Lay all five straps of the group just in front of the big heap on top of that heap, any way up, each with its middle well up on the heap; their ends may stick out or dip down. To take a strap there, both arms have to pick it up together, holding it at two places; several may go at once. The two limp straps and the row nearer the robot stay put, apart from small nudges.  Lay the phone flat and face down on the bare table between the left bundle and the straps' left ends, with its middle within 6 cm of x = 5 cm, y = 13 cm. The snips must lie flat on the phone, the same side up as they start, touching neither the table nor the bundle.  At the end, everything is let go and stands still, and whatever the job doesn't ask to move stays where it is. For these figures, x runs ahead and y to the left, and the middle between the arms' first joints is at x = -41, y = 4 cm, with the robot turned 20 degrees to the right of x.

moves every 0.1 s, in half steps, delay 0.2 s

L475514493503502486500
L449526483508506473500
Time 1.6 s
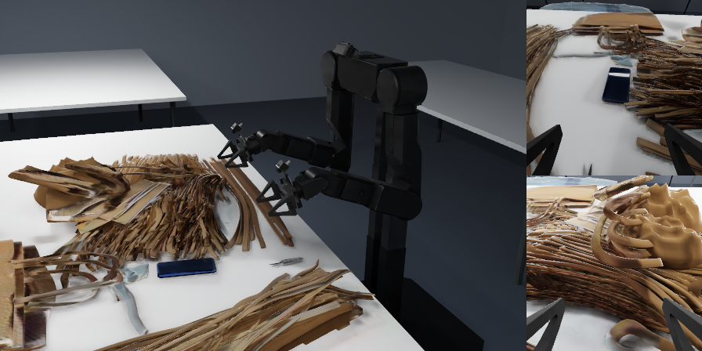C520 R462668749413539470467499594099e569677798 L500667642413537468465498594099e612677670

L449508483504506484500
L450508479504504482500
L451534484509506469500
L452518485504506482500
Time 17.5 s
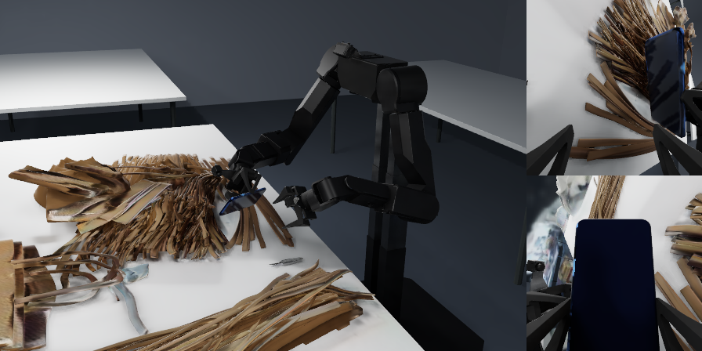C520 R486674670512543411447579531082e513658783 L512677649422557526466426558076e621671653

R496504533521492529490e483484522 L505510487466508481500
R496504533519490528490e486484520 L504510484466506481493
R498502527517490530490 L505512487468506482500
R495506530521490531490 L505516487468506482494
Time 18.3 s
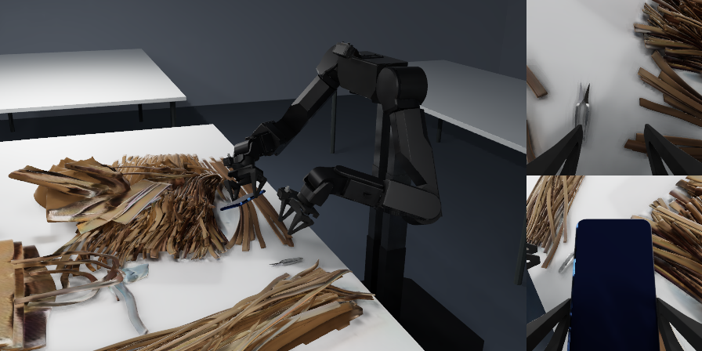C520 R485678682498571429416537540082e506651791 L516683642443582497458474587058e617664637

R496504528518492526490 L507544481478502483500
R494502521512496519490 L506534483483500487500
R494500515508496514490 L502530490492500493500
R493500514508498512490 L499526491e495492490
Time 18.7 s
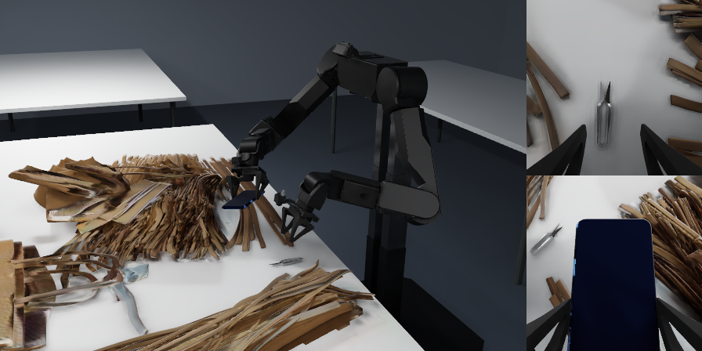C520 R486679687488578439409516538082e503647794 L518690638452586483458495591052e615662634

R489500513507498511490 L502526494e497494490
R492498510505498508490 L502522494
R491500512505500508490 L501520496499500497500
R491500512505500508490 L503524497
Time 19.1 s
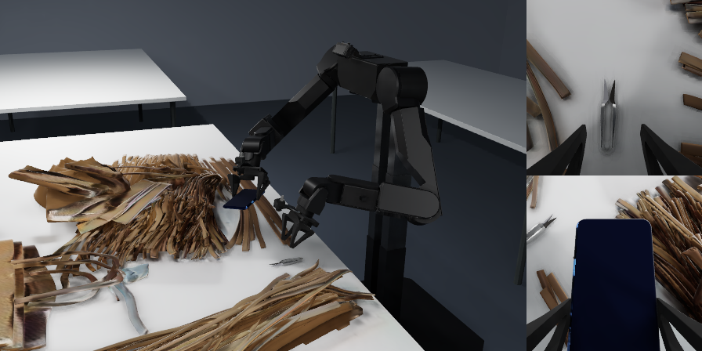C520 R486680689485580442407508536082e502646795 L518694637454586480459499591052e615661633

R491500512505500508490 L503526499
R490500511504500508490 L504522500500498496500
R489498507 L505518504
R490498505 L503512503
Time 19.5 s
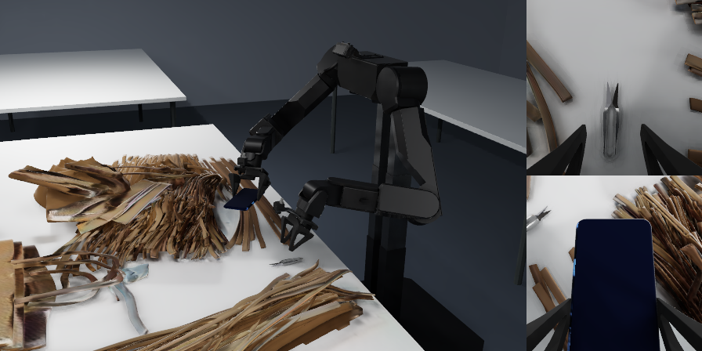C520 R486680691482581445406502535082e501645795 L517696636453586479458500591052e615661633

R490498505 L502510501
R490498505 L502510501
R490498505 L502510501
R492498504 L501508503
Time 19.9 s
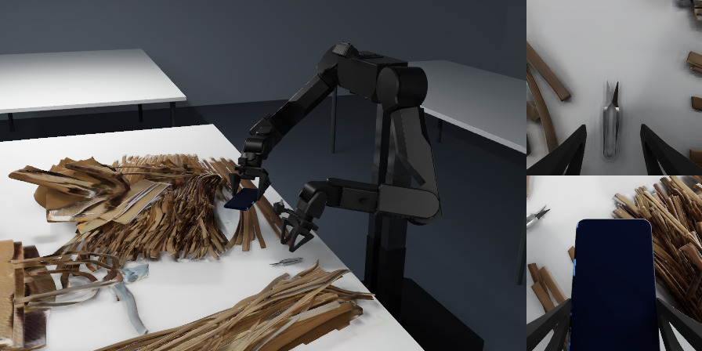C520 R486680691481581445406502534082e501645795 L518697636454586479458500591052e615661633

R496500500 L500504504
L500502504
hold
hold
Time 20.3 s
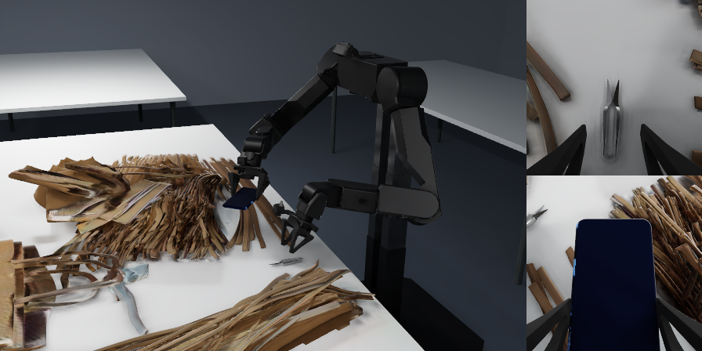C520 R485680691480581445406501535082e501644796 L518697636455586479458500591052e615661633

hold
L503518499501504498500
L503530497501508498500
L510538495501508496500
L511526493
L509520493
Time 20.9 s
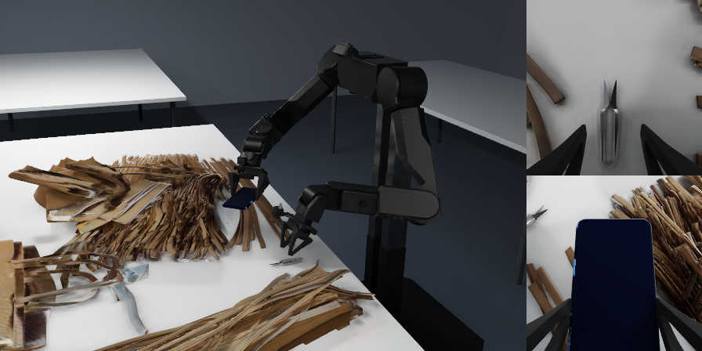C520 R485680691480581445406501535082e501644795 L517700637453586480461500592052e615661633

L505516493
L506520496
L507520498
L506516500
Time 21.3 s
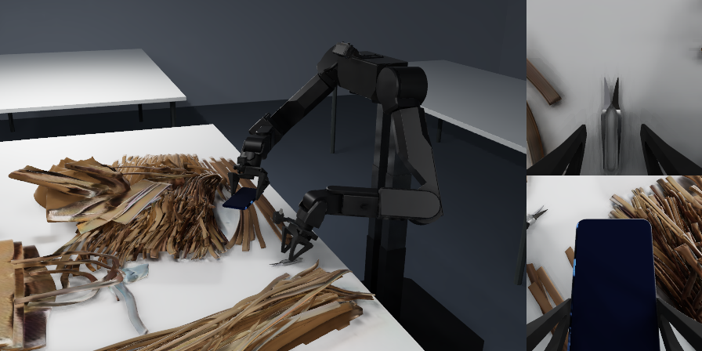C520 R485680691480581445406501535082e501644795 L518704636454586480462501593052e616662634

L504516500
L502516501
L504514501
L502508505
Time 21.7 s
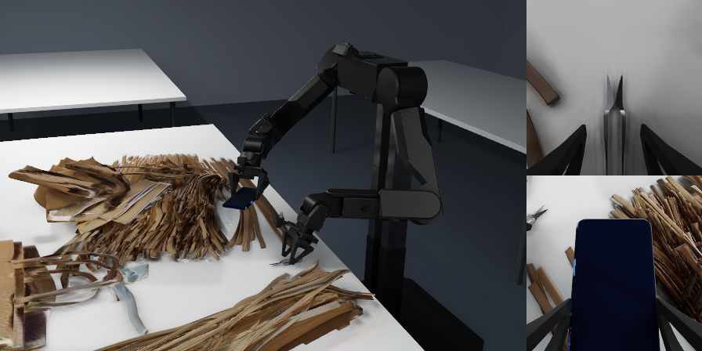C520 R485680691480581445406501535082e501644795 L518707635454586480462502593052e616662634

L502504505
L502504505
L502504505
L502504505
hold
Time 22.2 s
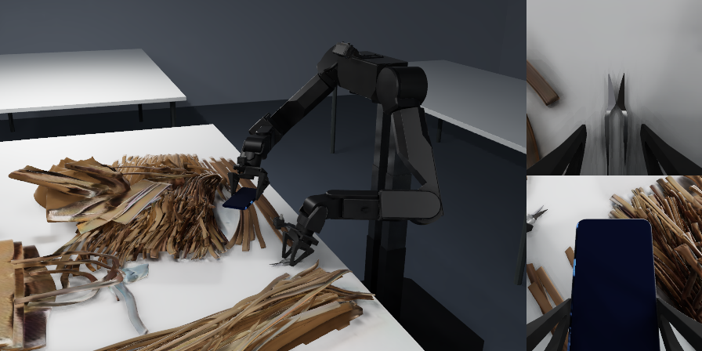C520 R485680691480581445406501535082e501644795 L518708635454587480462502593052e616662634

hold
hold
hold
L500500500500500500460
L500500500500500500460
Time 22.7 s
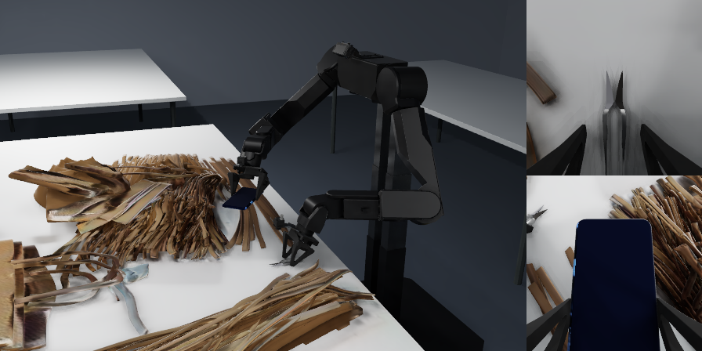C520 R485680691480581445406501535082e501644795 L519708636454587481462501593052e616662634

L500500500500500500463
L500500500500500500484
L500500500500500500487
L500500500500500500487
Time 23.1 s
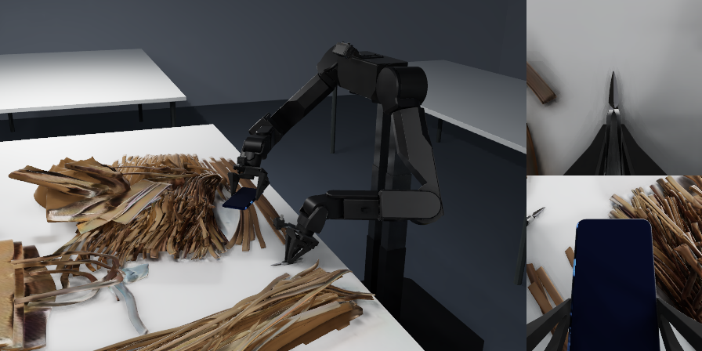C520 R485680691480581445406501535082e501644795 L519708636454587481462501593013e616662634

L500500500500500500487
L500488500
L500476500
L498444499
L493414495
L489428490495502509490
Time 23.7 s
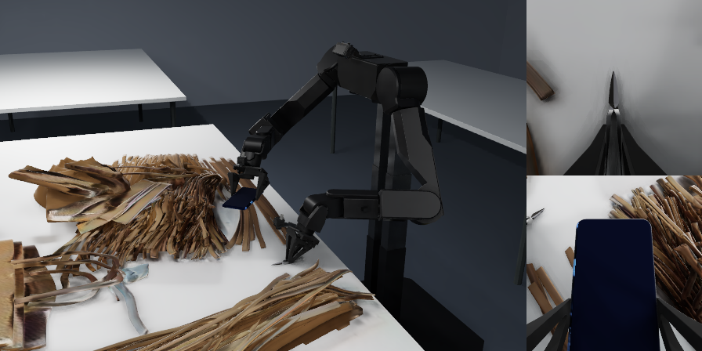C520 R485680691480581445406501535082e501644795 L520707637457588482462500593013e616662634

L483454483494500511490
L490478486496498505490
L492480486496500505490
L492480486496500505490
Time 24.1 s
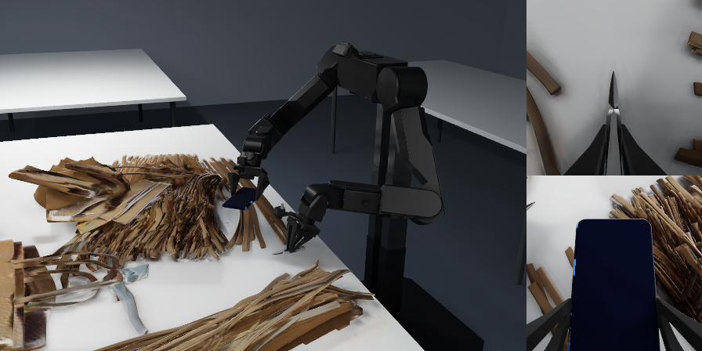C520 R485680691480581445406501535082e501644795 L520700638456588484463499593013e616660632

L493480485496498505490
L494484487
L495490492
L498494495
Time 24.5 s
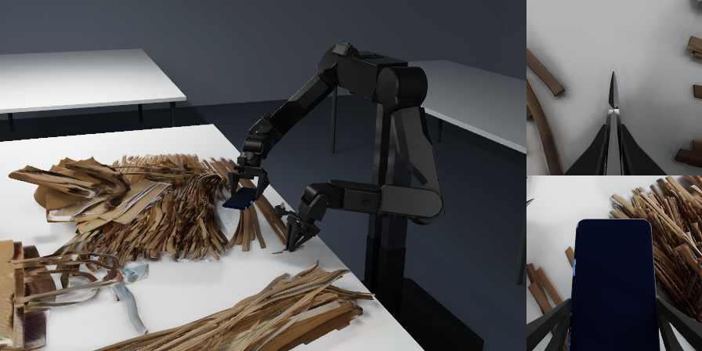C520 R485680691480581445406501535082e501644795 L519699637455588483463499593013e616660632

L499496497
hold
hold
hold
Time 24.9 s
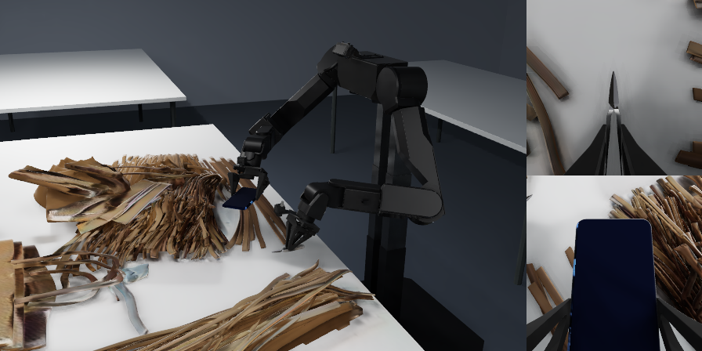C520 R485680691480581445406501535082e501644795 L519698637454587482463500593013e616659630

L496486477500516500490
L493474457500530500490
L494464425494530500490
L495472428497530497490
R512506474 L498484442500524496490
R524512447 L499488446499518497490
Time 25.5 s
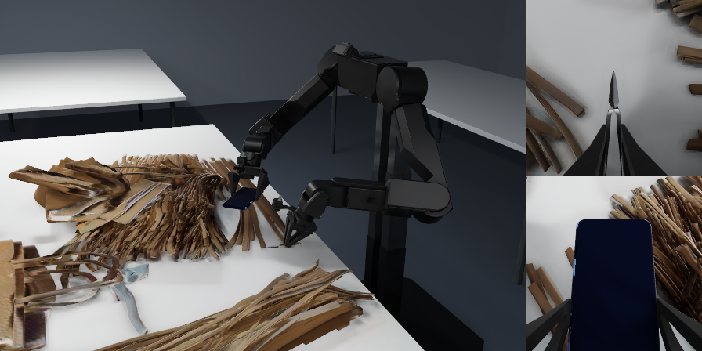C520 R485680691480581445406501535082e501644795 L517691630450586493485500599013e618650621

R538514427 L499490457501520496490
R545510419 L499490457501520496490
R536512426 L498490454499518497490
R529516432 L500494460500518496490
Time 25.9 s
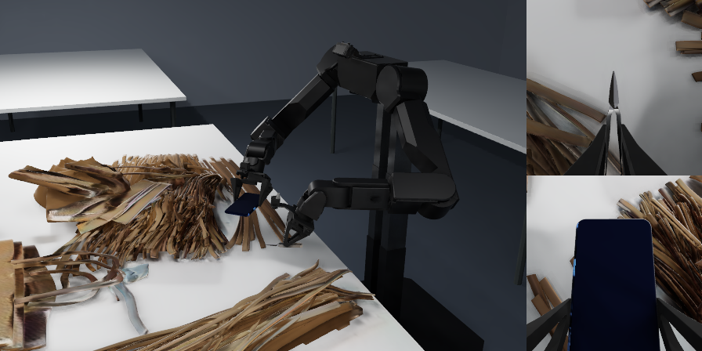C520 R488682683479581445407500536082e502647787 L516686622450587502504500600013e618641613

R533514429 L502498467501518496490
R533512427 L502502471501518496490
R535512428 L503506474502520494490
R535512430e526514429 L502506477503520497490
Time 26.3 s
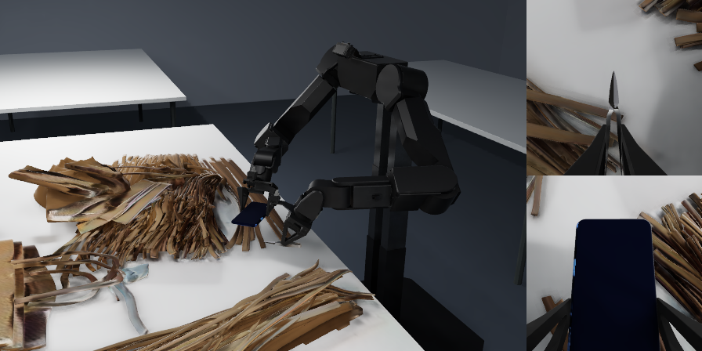C520 R494685670479581445407500536082e504649773 L515682615450586509521502598013e616634608

R533514429e529510428 L502508477503518497490
R540520432 L504510482502518494490
R539526434 L503512486501520496490
R539532435 L502510488503522497490
